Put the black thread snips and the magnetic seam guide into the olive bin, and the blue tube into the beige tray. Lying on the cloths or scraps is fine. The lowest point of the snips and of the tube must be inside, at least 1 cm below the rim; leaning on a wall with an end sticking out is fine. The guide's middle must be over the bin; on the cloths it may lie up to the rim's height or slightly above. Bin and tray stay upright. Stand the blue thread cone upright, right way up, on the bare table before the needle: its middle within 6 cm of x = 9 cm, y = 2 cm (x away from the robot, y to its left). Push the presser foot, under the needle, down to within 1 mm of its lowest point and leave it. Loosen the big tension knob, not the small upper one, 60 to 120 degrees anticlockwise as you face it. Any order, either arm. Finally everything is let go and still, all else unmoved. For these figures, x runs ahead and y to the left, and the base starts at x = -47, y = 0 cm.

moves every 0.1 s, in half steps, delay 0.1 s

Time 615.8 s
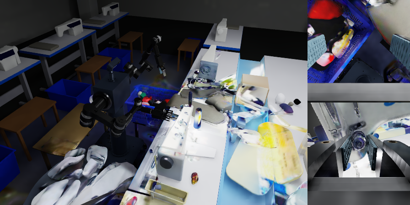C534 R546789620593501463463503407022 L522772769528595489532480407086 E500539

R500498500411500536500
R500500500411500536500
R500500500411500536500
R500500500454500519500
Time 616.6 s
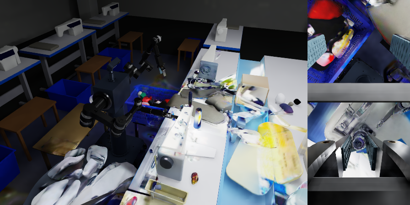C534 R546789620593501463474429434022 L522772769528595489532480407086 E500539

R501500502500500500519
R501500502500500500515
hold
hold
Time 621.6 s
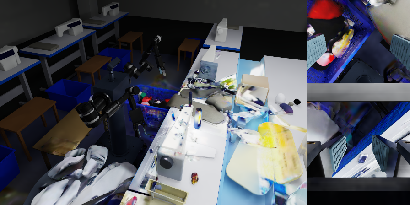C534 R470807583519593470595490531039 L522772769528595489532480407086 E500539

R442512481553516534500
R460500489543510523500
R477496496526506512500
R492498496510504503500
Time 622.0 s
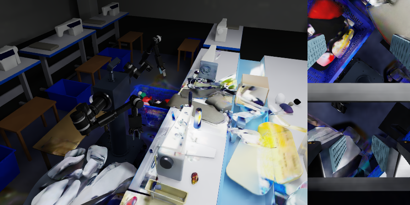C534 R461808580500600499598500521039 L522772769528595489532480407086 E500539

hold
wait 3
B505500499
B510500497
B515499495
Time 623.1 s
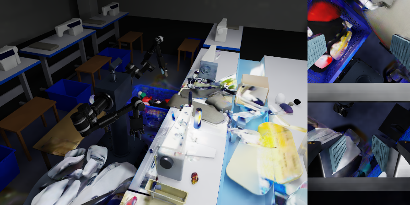C534 R465808578500600500598500520039 L528772766528595489531480407086 E500539

B518498493
B519498493
B519498493
B519498493
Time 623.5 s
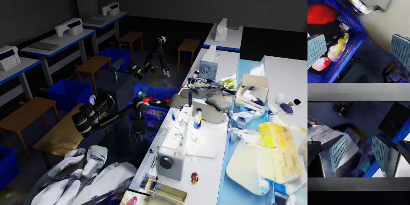C534 R468808575500600500598500519039 L533772762527595489530480407086 E500539

B518498493
B518498494
B518498494
B518498494
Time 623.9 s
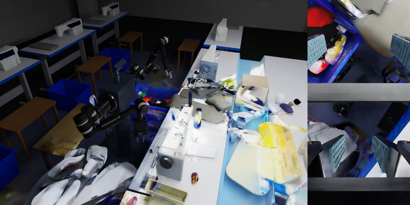C534 R471808572500600500598500517039 L539772758527595488528480406086 E500539

B518498493
B518498493
B518498493
B519498493
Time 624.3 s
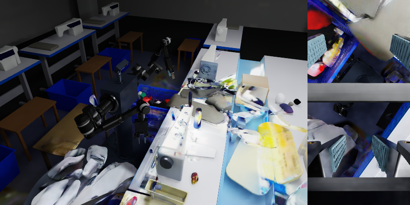C534 R474808569500600500599500516039 L543772755527595488527480406086 E500539

B519498493
B519498493
B518498493
B518498493
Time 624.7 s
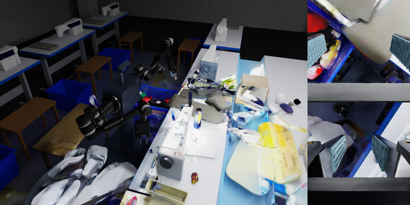C534 R477808565500600500599500515039 L550772750527595488526480405086 E500539

B518498494
B518498494
B519498493
B519498493
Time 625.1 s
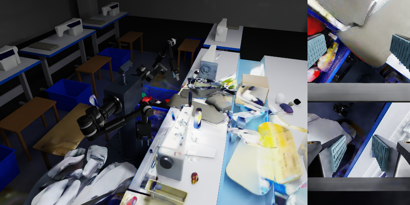C534 R480808562500600500599500514039 L555772746527595487525480405086 E500539

B519498493
B518498493
B518498494
B518498494
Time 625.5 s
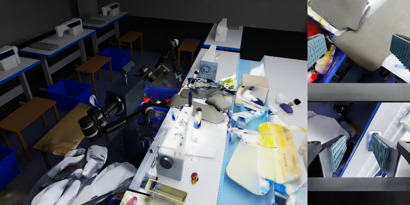C534 R483808559500600500599500512039 L560772742527595487524480405086 E500539

B518498493
B518498493
B518498493
B518498493
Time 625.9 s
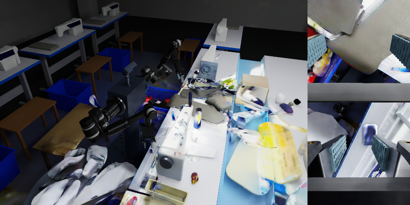C534 R485808556500600500599500511039 L565772738527595487522480405086 E500539

B519499493
B519499493
B519499494
B514499496
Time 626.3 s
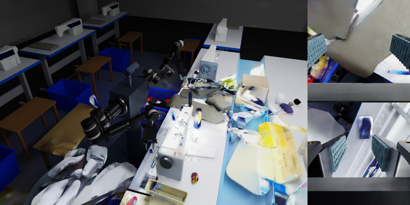C534 R489808553500600500600500510039 L571772733526595486521480404086 E500539

B508499497
hold
hold
hold
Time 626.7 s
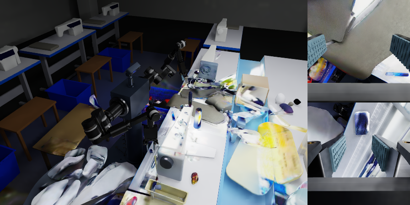C534 R490808552500600500600500509039 L572772732526595486521480404086 E500539

hold
R503520510
R507558530
R505564536
R500532518
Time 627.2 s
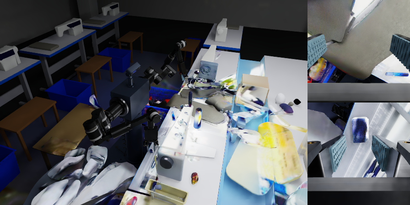C534 R490816556500600500600500509039 L573772732526595486521480404086 E500539

R500508504
R500502500
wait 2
R500502500
R503504501500498500500
hold
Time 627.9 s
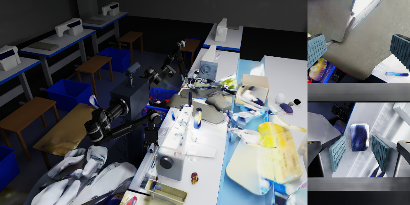C534 R490818557500600500600500509039 L573772732526595486521480404086 E500539

R500504500500498500500
R500504500
R500504500500498500500
R500504500
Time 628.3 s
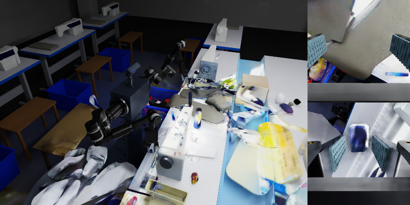C534 R491818557500600500599500511039 L573772732526595486521480404086 E500539

R500504500
R500504500
R500506500
R500506500
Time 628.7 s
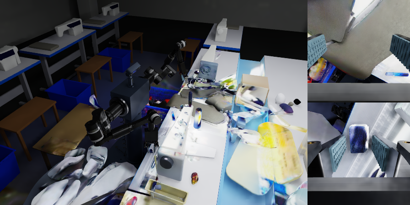C534 R491819557500600500599500511039 L573772732526595486521480404086 E500539

R500500500
R500500500
R500500500
R500498500
R498496501
hold
R499500498500500500495
R499500498500500500495
R500500500500500500490
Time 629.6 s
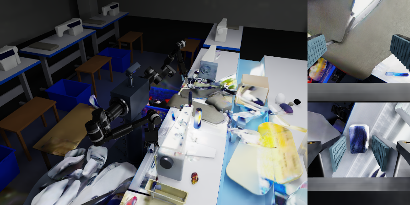C534 R491819557500600500599500511034 L573772732526595486520480404086 E500539

R500500500500500500490
R500500500500500500490
R500500500500500500490
R500500500500500500495
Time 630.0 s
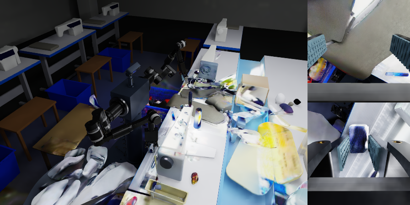C534 R491819557500600500599500511027 L573772732526595486520480404086 E500539

R500500500500500500495
R500494500500500500495
R500488500500500500505
R501470497
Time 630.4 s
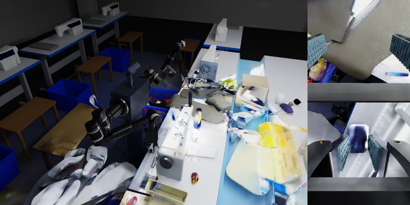C534 R490818557500600500599500511027 L573772732526595486520480404086 E500539

R501452493
R497446463501516497500
R494446436503532494500
R493444420505536493500
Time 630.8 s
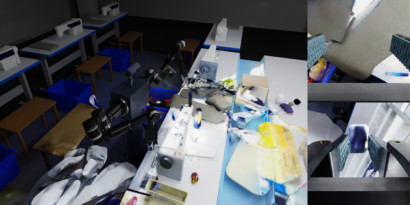C534 R490807550502600501600498500027 L572772732526595486521480404086 E500539

R493444416505536493500
R493444416503536494500
R493444416503536494500
R492446414505538493500
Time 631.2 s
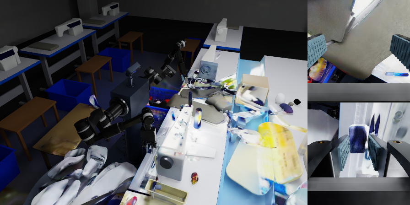C534 R488795532507600503596494473027 L573772732526595486521480404086 E500539

R492446414505538493500
R493444416505536493500
R493444416506536495500
R492444414504536495500
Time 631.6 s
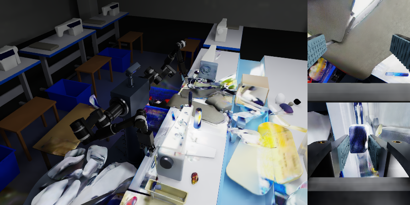C534 R486783513513599505584492446027 L573772732526595486521480404086 E500539

R492444414503536494500
R491446417503536494500
R493446416505538493500
R494444418503536494500
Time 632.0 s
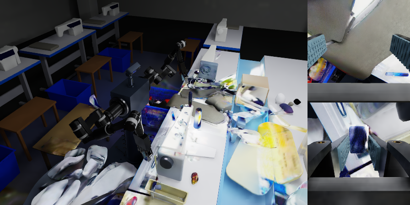C534 R484771495518598504565491425027 L573772732526595486520480404086 E500539

R493444416503536494500
R496468453503520496500
R500492491
hold
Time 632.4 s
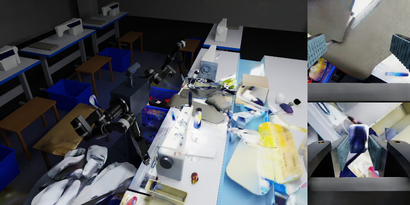C534 R483764483521598502552491415027 L573772732526595486520480404086 E500539

hold
R506502495499504498500
R527508483501516497500
R552516471504530495500
R571524459506542495500
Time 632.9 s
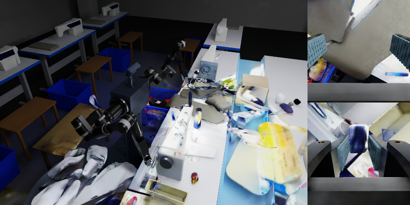C534 R489766480524597501540491409027 L573772731526595486520480404086 E500539

R584532449505550493500
R591540446505554493500
R592546443507556492500
R588550443506556490500
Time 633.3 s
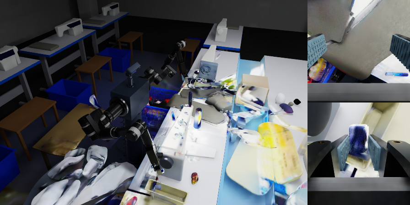C534 R508773468529596495498495400027 L573772731526595486520480404086 E500539

R578550450507550492500
R564544458505542493500
R546536467503532494500
R528522481501516497500
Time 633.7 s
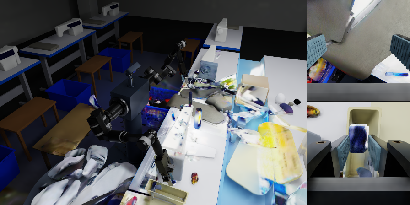C534 R522783459532594489466500406027 L573772731526595486520480404086 E500539

R510508493
hold
hold
hold
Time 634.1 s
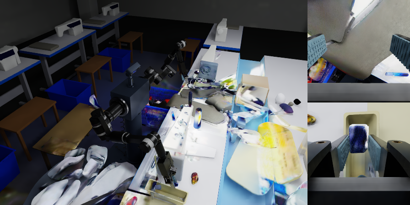C534 R524784458531594488464500407027 L573772732526595486520480404086 E500539

hold
R505536497
R510612493
R506664495
R497636504
R495560503
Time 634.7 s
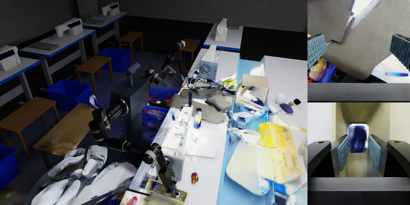C534 R525810458531594488464500407027 L573772732526595486520480404086 E500539

R498512501
hold
hold
hold
R500500500500500500514
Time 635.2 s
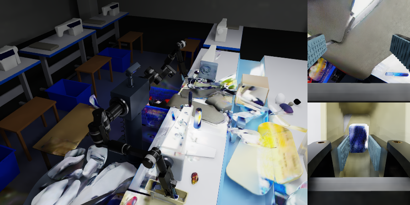C534 R525812458531594488463500407027 L573772732526595486520480404086 E500539

R500500500500500500509
R500500500500500500506
hold
hold
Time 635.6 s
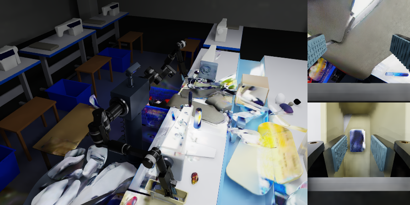C534 R525812458531594488463500407036 L573772732526595486520480404086 E500539

hold
R498462501
R496422502
R493410504
R488412506
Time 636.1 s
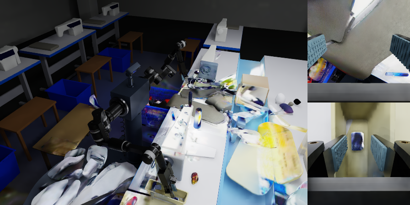C534 R524799458531594488463500407036 L573772732526595486520480404086 E500539

R466426513498484501500
R446440521496468502500
R434448525496466502500
R431450524496466505500
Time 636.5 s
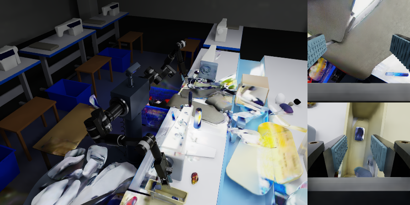C534 R514785462532595492482497402036 L573772732526595486521480404086 E500539

R430450525496466505500
R430450525497464504500
R461472511498482501500
R492492502
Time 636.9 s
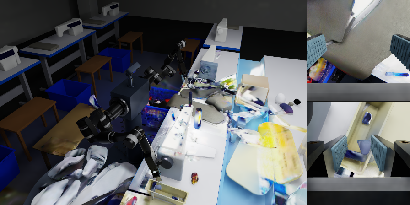C534 R501776467530595496504495400036 L573772732526595486520480404086 E500539

hold
hold
hold
R497508511503494501500
R486526543509482500500
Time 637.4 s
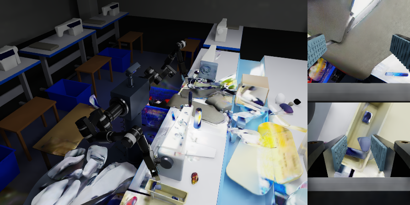C534 R501776468531595497506495400036 L573772731526595486520480404086 E500539

R473546582516468496500
R456558611522458495500
R443556633528454492500
R436546641529456492500
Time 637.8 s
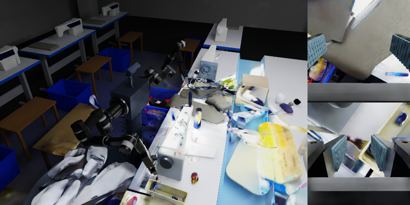C534 R495786487532593518532507406036 L573772732526595486520480404086 E500539

R435534635527460491500
R444520610522468491500
R465508568513482495500
R488504524504494498500
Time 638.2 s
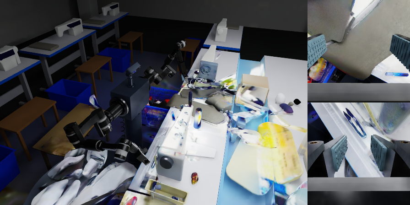C534 R482792514529585543558520421036 L573772731526595486520480404086 E500539

R497502504
hold
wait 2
R514518522483482502500
R544556567445438504500
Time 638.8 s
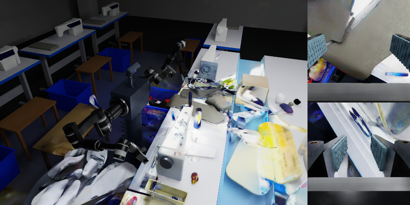C534 R482794516526588540562517423036 L573772731526595486520480404086 E500539

R562574592420406501500
R547554572436422499500
R519520533473466500500
R505504504496494500500
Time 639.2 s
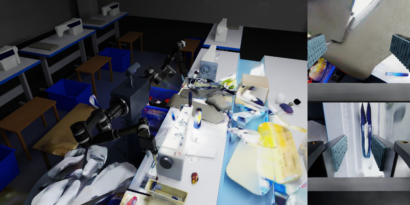C534 R491805531512599511593492464036 L572772732526595486521480404086 E500539

hold
hold
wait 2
R513522504499500498500
R535564511497498495500
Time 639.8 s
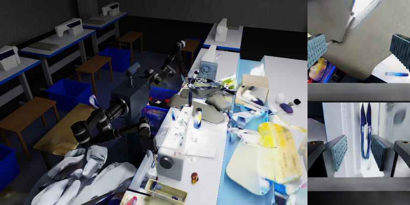C534 R493806531514599510593491463036 L573772732526595486521480404086 E500539

R534572514497496495500
R515536508
R503506501
hold
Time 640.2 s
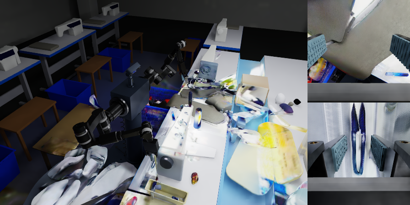C534 R497815533516598509593489465036 L573772732526595486521480404086 E500539

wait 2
R501504502
R500504500
R498504501
R498504501
R500504500
R500504500
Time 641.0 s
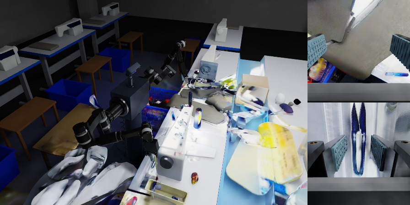C534 R497816533516598509593488465036 L573772732526595486521480404086 E500539

R500504500
R500504500
R500504500
R500504500
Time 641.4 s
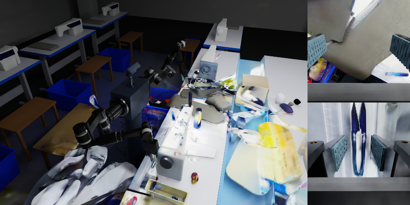C534 R497817533516598509593488465036 L573772732526595486521480404086 E500539

R500506500
R500504500
R500504500
R500504500
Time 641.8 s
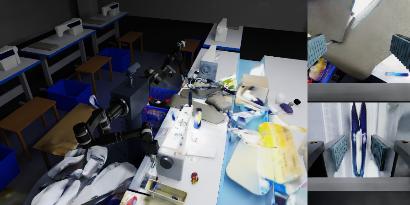C534 R497818533516598509593488465036 L573772732526595486521480404086 E500539

R500504500
R500500500
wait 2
R500498500
R500496500
hold
R500498500500500500495
R498500501500500500495
R500500500500500500490
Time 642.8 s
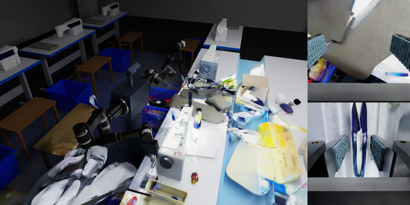C534 R497818533515598509593489465030 L573772732526595486520480404086 E500539

R499500498500500500490
R500500500500500500490
R500500500500500500490
R500500500500500500490
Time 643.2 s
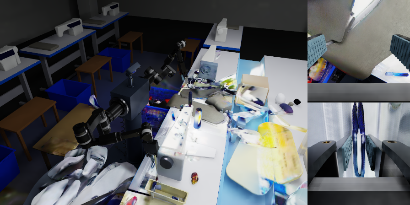C534 R497818533515598509593489465020 L573772732526595486520480404086 E500539

R500500500500500500490
R500500500500500500495
R500500500500500500495
R500494500500500500495
